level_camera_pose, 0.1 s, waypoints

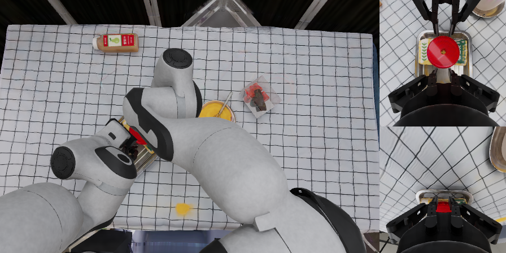R -110 866 183, -26 94 -22, 71 3 -70, 30. L -199 864 93, 21 95 23, 73 0 -68, 30. Camera 911, 0 99 17, 100 0 0
R472716296474594478571503430030 L450716273521595523573500432030

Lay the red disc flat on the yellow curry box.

R475716298478595477571500430030 L448714270522595523572500430030
